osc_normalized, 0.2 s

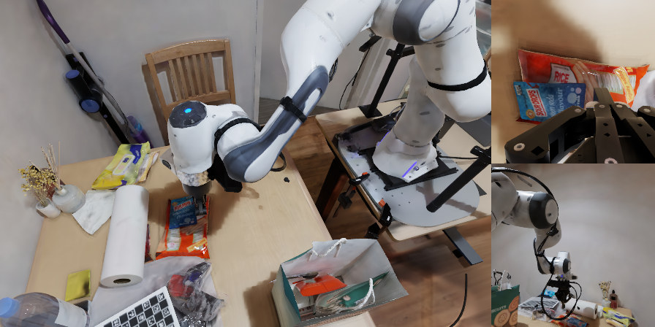R 695 39 138, 6 -1 -100, 8 100 -1, 0. Camera 674 429 788, -17 -61 -77, -96 27 0

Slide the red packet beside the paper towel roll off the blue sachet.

[0.099, 0.010, -0.065, -0.008, -0.008, -0.007, 0.99]
